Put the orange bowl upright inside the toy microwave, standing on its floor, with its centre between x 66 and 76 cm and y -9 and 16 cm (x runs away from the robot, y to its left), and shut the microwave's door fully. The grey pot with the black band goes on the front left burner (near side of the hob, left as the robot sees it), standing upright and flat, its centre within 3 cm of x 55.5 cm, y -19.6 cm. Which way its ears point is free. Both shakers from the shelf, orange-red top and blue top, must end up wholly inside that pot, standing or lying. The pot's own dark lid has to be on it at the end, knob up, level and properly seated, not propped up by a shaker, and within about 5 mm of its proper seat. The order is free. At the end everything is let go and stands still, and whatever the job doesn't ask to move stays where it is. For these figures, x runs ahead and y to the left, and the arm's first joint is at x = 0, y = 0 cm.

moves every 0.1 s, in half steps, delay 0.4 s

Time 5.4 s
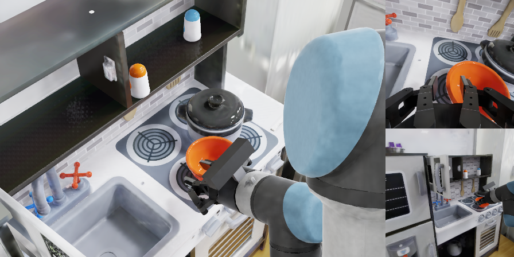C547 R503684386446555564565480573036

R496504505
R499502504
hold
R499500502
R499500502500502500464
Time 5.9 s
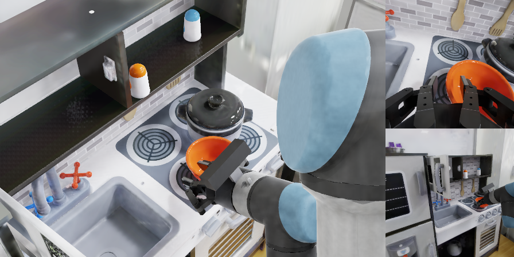C547 R502686387446554564565480573036

R499500502500502500464
R499500502500500500466
R499498502500500500481
R500500500500500500488
R500500500500500500488
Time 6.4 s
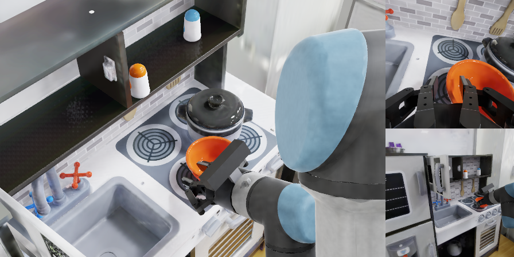C547 R502687387446555564566480572019

R500500500500500500488
hold
R501490498
R500480494
R501472492
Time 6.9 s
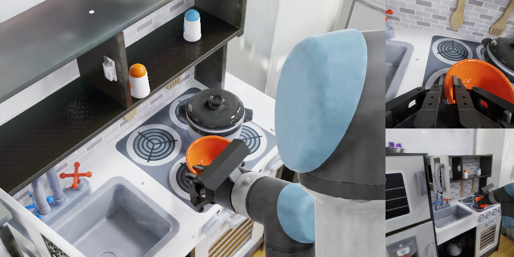C547 R502686388446554564566480573012

R501472492
R498472493
R498472493
R499480496
R501490496
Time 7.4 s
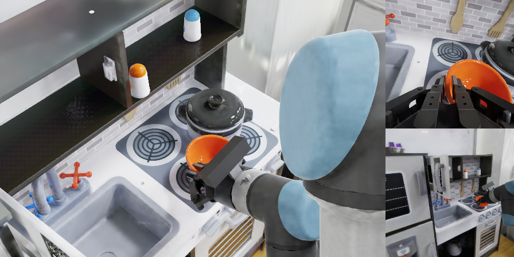C547 R502682387446555564566480572011

hold
hold
hold
hold
R492492498
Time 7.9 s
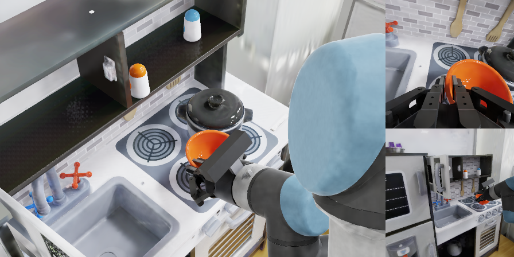C547 R502679386446555564566480572011

R472474489500496500490
R445446474499492497490
R419418457500488494490
R403392437501488492490
R397376414502486492490
R402366393502486494490
R413364379502484494490
R429370376502486494490
R450386383504488495490
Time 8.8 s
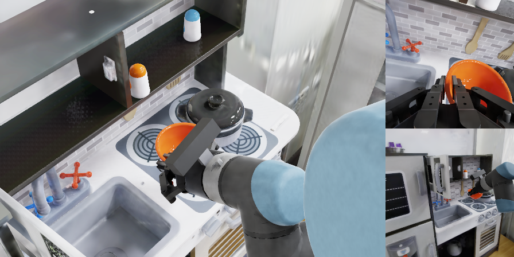C547 R485661374444558559559477578011

R469410402503492497490
R483442436503494499490
R492472472
R497492495
hold
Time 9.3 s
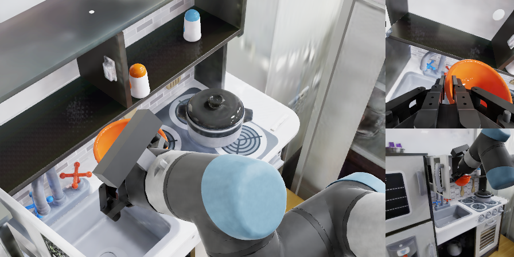C547 R470634348440559554549473583011

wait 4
R485496514
R445492552
R398492595502500501490
R366502621
R366514614504498501490
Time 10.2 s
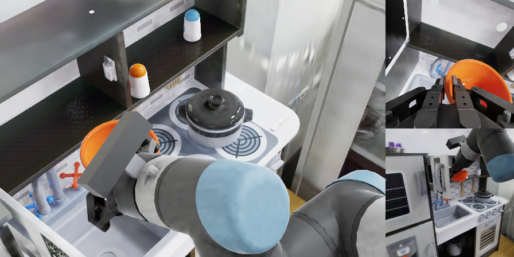C547 R469630345440559554548473583011

R403520580
R452514537
R489506509
hold
hold
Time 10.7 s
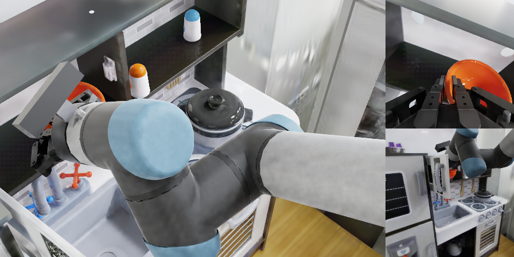C547 R444631367439557554547472583011

hold
R494502504
R489504509
R485504514
R484504516498500499490
R484504516
R483506513
R488510511
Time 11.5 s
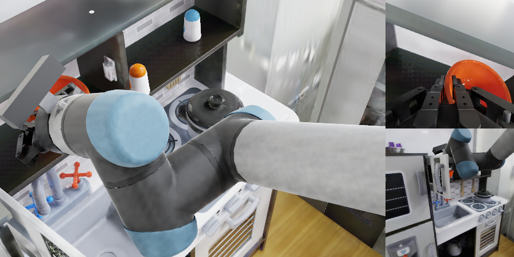C547 R441632370439557554547472583011

R491512508
R497512503
R497510501
R499508502500502500522
R499506502498502499522
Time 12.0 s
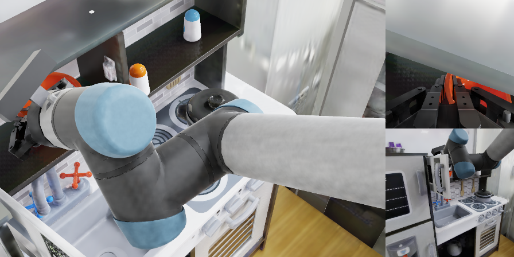C547 R438633373439558554547472584011

R500504500498500499522
R498502499500500500511
hold
hold
R506494496
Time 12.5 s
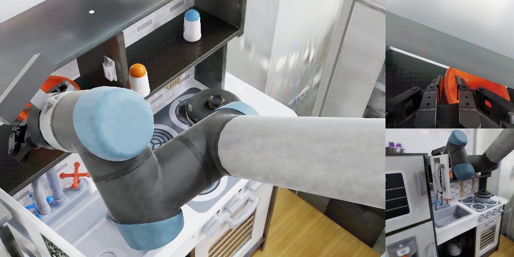C547 R437634373439558554548472583032

R509486492
R514480490
R514480490
R514480488
R515480486
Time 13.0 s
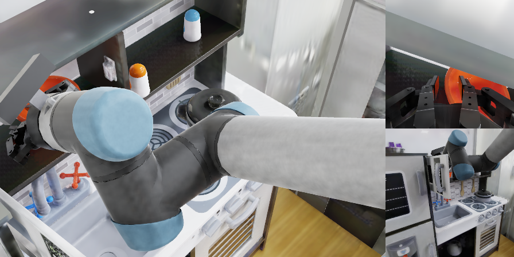C547 R438633372439558554548472583032

R517482487
R517482487
R517482487
R518482485
R519482485
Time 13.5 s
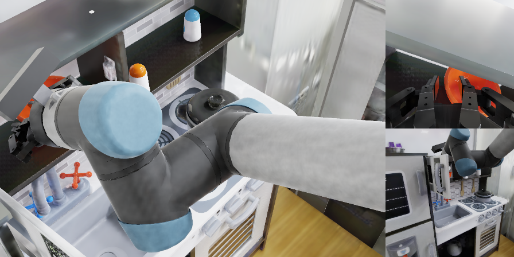C547 R441629369439558554548472583032

R518482485
R511488491
R506496496
hold
hold
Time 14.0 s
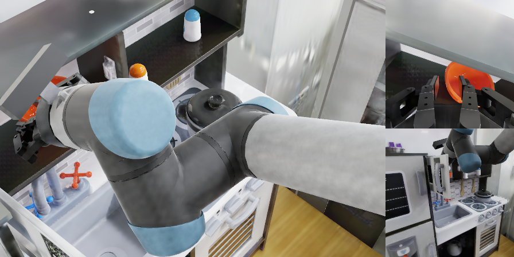C547 R444625366439558554548472583032

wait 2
R502494494498500499500
R504480476494502500500
R508462450487506500500
R514442425481510500500
R523430402477512501500
R535422385474514502500
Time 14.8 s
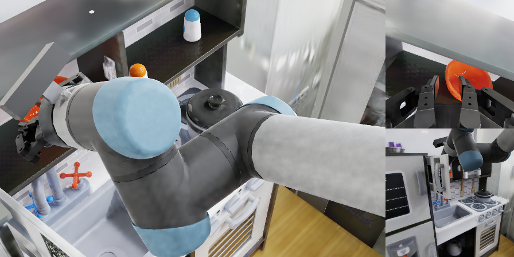C547 R445624365440559554548473584032

R549420373475516500500
R561422370475518500500
R568430373477518499500
R572440382479518500500
R569450398484514497500
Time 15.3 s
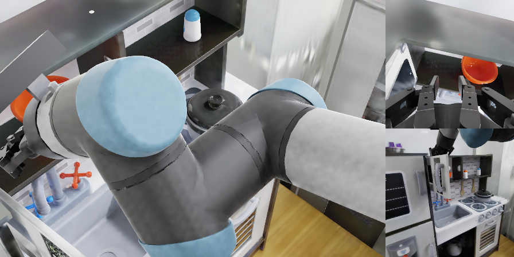C547 R452610342445568548556488582032

R557462422488512498500
R537476451492508499500
R516488478
R504494495
R499496497
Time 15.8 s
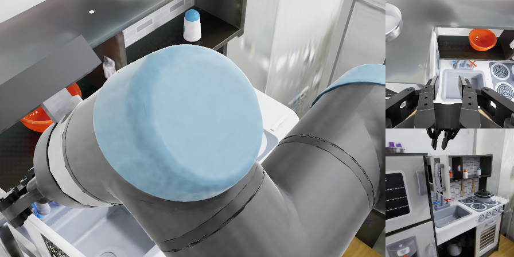C547 R467597317452576543565499576032

hold
hold
hold
hold
hold
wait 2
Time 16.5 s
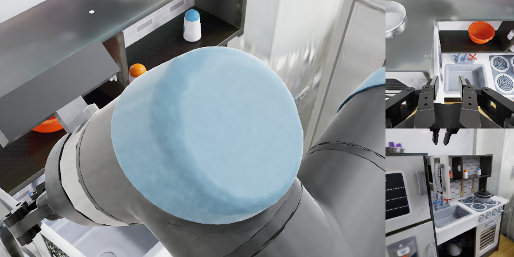C547 R469596314452577543567500574032

R494506494500500500468
R488512486500500500468
R481516479500500500469
R481518479500500500485
R481520479
R483520480
R483520480
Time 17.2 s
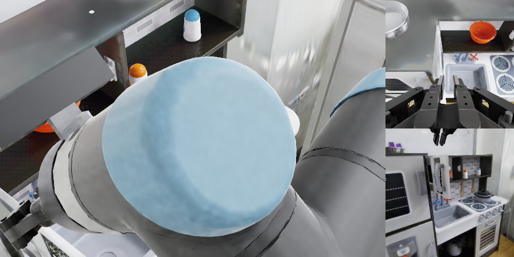C547 R468597312452577543567500574001

R483522480
R483524482
R485526482
R485530487
R489532488
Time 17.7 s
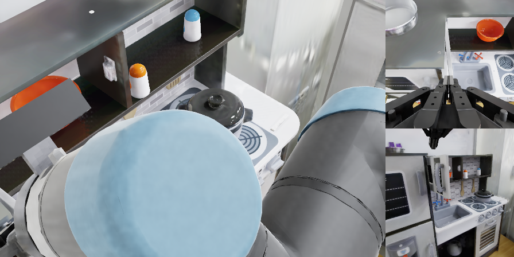C547 R464600308452577543567501574001

R494534498
R498532506
R503528518
R505522525
R507516530
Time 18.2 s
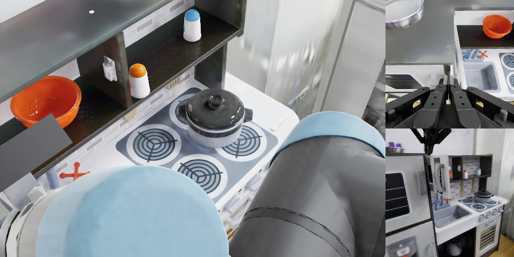C547 R461605305452577543567501574001

R507510532
R507508532
R507506532
R507506530
R509504532
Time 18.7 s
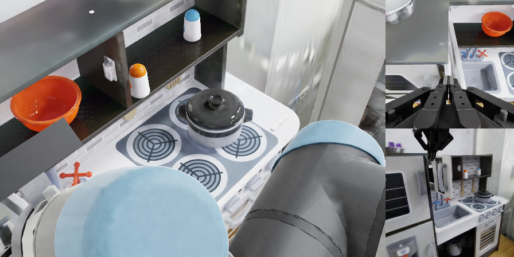C547 R462609310452577543567501574001

R509504532
R509504532
R507504530
R507504532
R509504532
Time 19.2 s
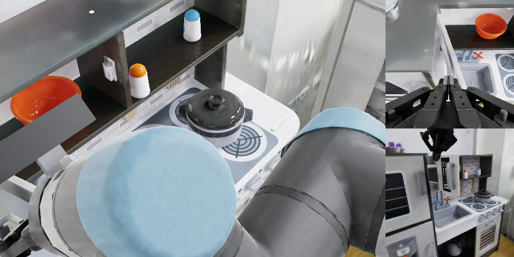C547 R463609317452577543567501574001

R509504532
R507504532
R507504532
R506502533
R506502533
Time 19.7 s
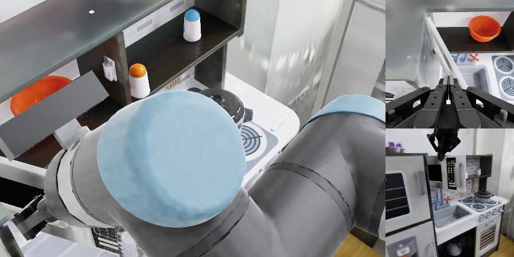C547 R465609324452577543567501574001

R504500533
R502502532
R500500534
R500502534
R500500534
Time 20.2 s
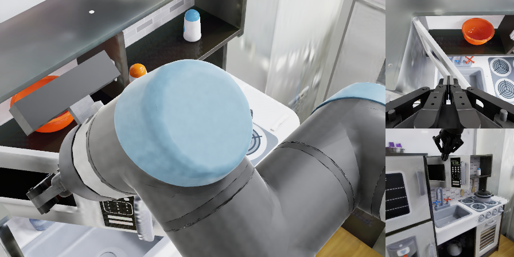C547 R467610330452577543567501574001

R500500534
R497500535
R497502535
R495502534
R496500532
